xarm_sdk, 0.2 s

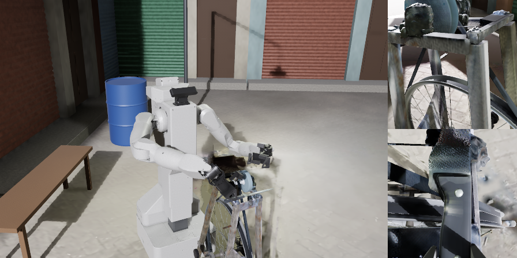R 787 -16 939, 2 60 -80, 100 -6 -1, 21. L 520 295 940, 56 -83 -6, -83 -56 0, 89. Base. Head 0 41. Camera 2035 -816 1840, -85 40 -34, 42 91 0
right.set_servo_cartesian([787.3, -15.5, 938.8, -179.1, -36.7, 86.1])
right.set_gripper_position(200)
left.set_servo_cartesian([520.3, 295.3, 939.8, -175.9, -86.7, -60.1])
left.set_gripper_position(842)
base.move(0.0, 0.0, 0.0)
head.move(0.0, 41.0)

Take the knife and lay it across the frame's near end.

right.set_servo_cartesian([787.2, -14.3, 980.6, -178.1, -41.5, 85.2])
right.set_gripper_position(0)
left.set_servo_cartesian([520.3, 295.4, 940.0, -175.0, -86.7, -61.1])
left.set_gripper_position(829)
base.move(-0.2, -0.1, 0.0)
head.move(0.0, 40.9)
